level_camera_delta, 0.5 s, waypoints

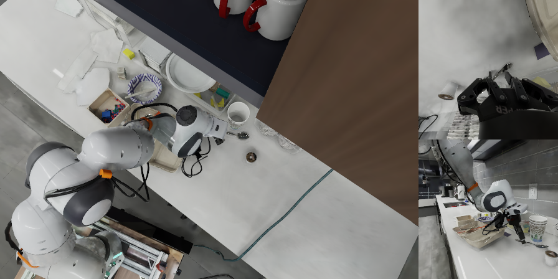R 42 1106 363, 33 93 14, -40 0 91, 44. Camera 1125, 0 96 29, 100 0 0

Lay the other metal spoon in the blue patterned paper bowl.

R504506503501500499501
